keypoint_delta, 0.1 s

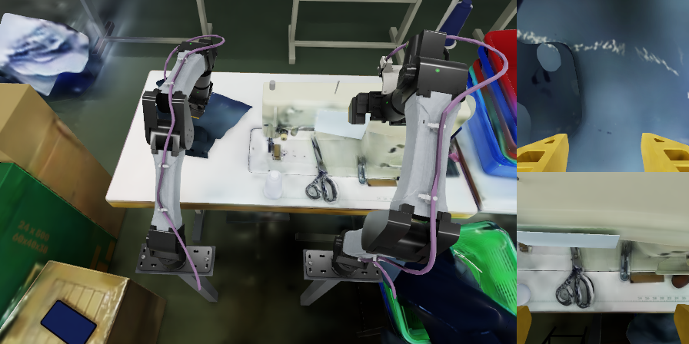R 278 531 460, 1 88 47, 100 0 -3, 93. L -208 749 688, -26 96 11, 20 -6 98, 44. Camera 838, 0 86 50, 100 0 0

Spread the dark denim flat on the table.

R500500500495500500504500500 L493501495493505482499494472
